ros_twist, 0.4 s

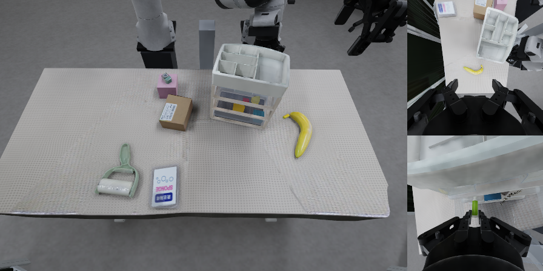R 273 203 100, 42 11 -90, -33 -91 -26, 17. L 485 258 395, 0 0 -100, -100 3 0, 85. Camera 841 -27 659, -45 0 -89, 0 100 0

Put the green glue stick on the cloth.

right_twist: {linear: {x: -0.064, y: 0.016, z: 0.084}, angular: {x: 0.06, y: 0.21, z: 0.01}}
right_gripper: {position: 0.000}
left_twist: {linear: {x: 0.000, y: 0.000, z: 0.000}, angular: {x: 0.00, y: 0.00, z: 0.00}}
left_gripper: {position: 0.085}
